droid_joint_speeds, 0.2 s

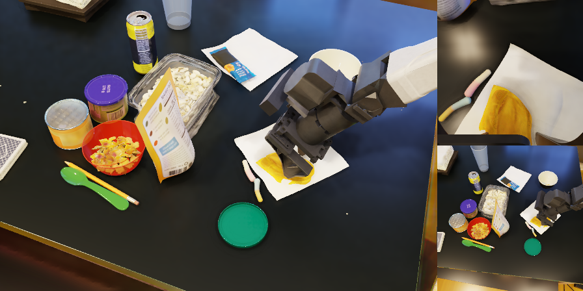R joints -2 92 47 -14 6 10, 336 -21 23, 51 -12 -85, -23 -97 0, 61. Camera 316 539 712, 19 -62 -76, -95 -30 0

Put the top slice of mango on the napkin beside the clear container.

[0.01, 0.00, 0.00, 0.00, 0.00, 0.00, 0.53]
